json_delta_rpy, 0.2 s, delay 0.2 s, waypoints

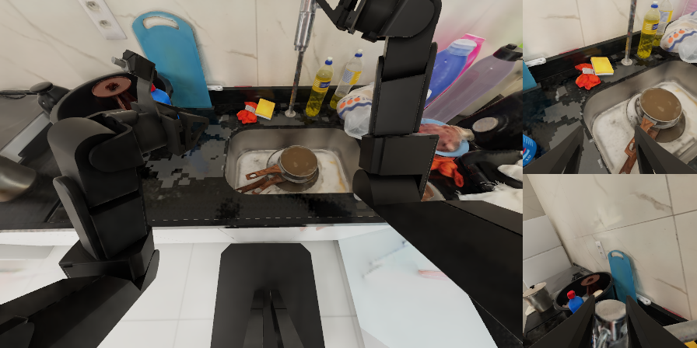R 655 -91 406, 54 83 12, 81 -48 -33, 26. L 481 165 260, 80 -45 -40, -49 -87 -1, 45. Base. Camera 217 23 477, 50 0 -87, -1 -100 -1

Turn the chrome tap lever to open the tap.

{"right": {"position": {"x": 0.9, "y": 0.9, "z": -4.0}, "rotation": {"roll": 1.1, "pitch": 0.4, "yaw": 5.3}, "grip": 0.22}, "left": {"position": {"x": 0.2, "y": 0.6, "z": -0.6}, "rotation": {"roll": -0.3, "pitch": 0.1, "yaw": -0.6}}, "base": {"forward": 0.0, "left": 0.0, "turn_left": -0.1}}
